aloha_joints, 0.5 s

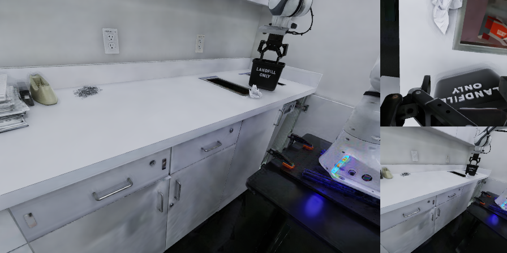R joints -7 8 -24 -114 2 123 54, 505 -301 176, 1 -2 -100, 100 4 1, 88. Camera 28 756 327, 60 -63 -49, -67 -73 10
[-0.122, 0.137, -0.422, -1.989, 0.033, 2.143, 0.950, 1.00]

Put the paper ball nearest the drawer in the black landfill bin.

[-0.040, -0.022, -0.367, -2.281, -0.027, 2.262, 1.339, 1.00]
